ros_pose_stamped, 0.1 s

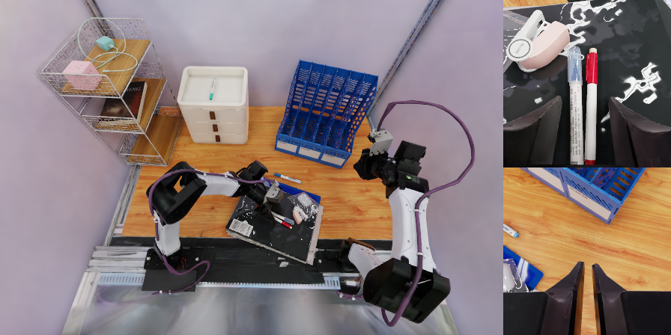R 294 -349 195, 79 21 -58, 25 -97 0, 9. L 151 -73 53, -51 -79 -34, -86 49 16, 44. Camera -114 11 860, 51 2 -86, 2 -100 -1
right_pose: {position: {x: 0.2937, y: -0.3487, z: 0.1954}, orientation: {x: -0.882, y: -0.114, z: -0.454, w: 0.060}}
right_gripper: {position: 0.0090}
left_pose: {position: {x: 0.1512, y: -0.0731, z: 0.0530}, orientation: {x: 0.451, y: -0.682, z: 0.231, w: 0.527}}
left_gripper: {position: 0.0441}

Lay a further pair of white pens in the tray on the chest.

right_pose: {position: {x: 0.2937, y: -0.3487, z: 0.1954}, orientation: {x: -0.882, y: -0.114, z: -0.453, w: 0.060}}
right_gripper: {position: 0.0084}
left_pose: {position: {x: 0.1530, y: -0.0733, z: 0.0477}, orientation: {x: 0.457, y: -0.684, z: 0.234, w: 0.518}}
left_gripper: {position: 0.0431}
